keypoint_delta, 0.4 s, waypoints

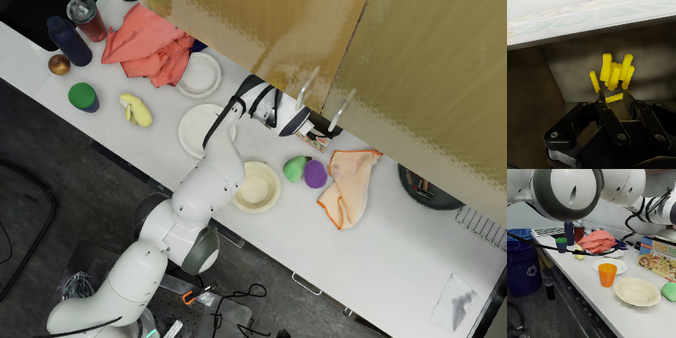R 190 1383 511, 25 93 25, -72 0 69, 34. Camera 1460, 0 98 20, 100 0 0

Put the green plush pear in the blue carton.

R468452463539464551545464544
